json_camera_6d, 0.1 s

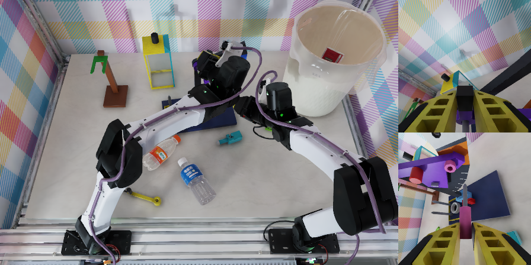R 127 -86 948, -53 -31 79, 73 30 61, 13. L 28 -225 885, -26 -75 61, 82 17 55, 18. Camera 948, -1 -50 -87
{"right": {"position": [0.127, -0.086, 0.948], "rotation": [0.427, -0.902, -0.066, 0.732, 0.302, 0.611], "gripper": 0.013}, "left": {"position": [0.028, -0.225, 0.885], "rotation": [0.518, -0.644, -0.564, 0.816, 0.173, 0.552], "gripper": 0.018}}

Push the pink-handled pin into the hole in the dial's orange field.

{"right": {"position": [0.120, -0.098, 0.938], "rotation": [0.431, -0.898, -0.090, 0.699, 0.269, 0.663], "gripper": 0.000}, "left": {"position": [0.028, -0.225, 0.885], "rotation": [0.518, -0.644, -0.563, 0.816, 0.173, 0.552], "gripper": 0.000}}
